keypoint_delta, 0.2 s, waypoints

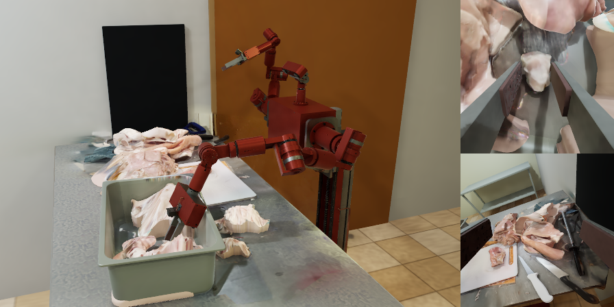R -22 358 2285, -87 38 -32, -20 31 93, 94. L -193 746 1233, -43 89 -16, -42 -4 91, 31. Camera 780, 0 34 94, 100 0 0

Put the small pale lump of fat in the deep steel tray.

R500500500499501504501499496 L500500500505501490495500510
